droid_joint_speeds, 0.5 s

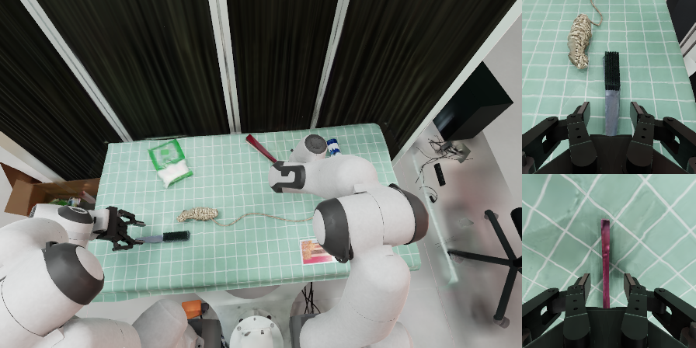R joints -4 28 10 -127 8 165 91, 579 -170 29, 15 14 -98, -66 75 0, 42. L joints 48 6 -12 -146 -37 124 107, 346 375 91, 4 -61 -79, -100 -6 -1, 51. Camera 51 -33 1179, 42 -2 -91, -4 -100 0

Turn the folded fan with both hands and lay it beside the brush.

[0.00, 0.01, 0.00, 0.01, -0.01, 0.00, 0.00, 0.50, 0.00, -0.07, 0.01, 0.00, 0.02, -0.07, -0.03, 0.40]
